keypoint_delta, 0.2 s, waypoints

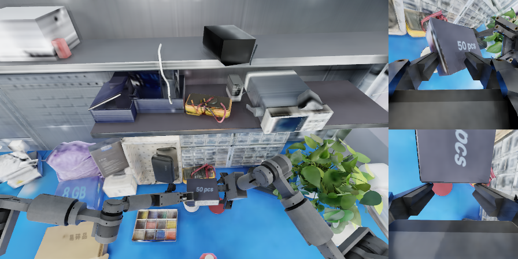R 113 786 405, -24 91 33, -3 -34 94, 72. L -23 759 378, 62 66 42, 78 -56 -28, 50. Base. Camera 926, 0 70 72, 100 1 0

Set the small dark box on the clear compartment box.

R491499494500502498495497506 L490499493496501505503496502 B500500500
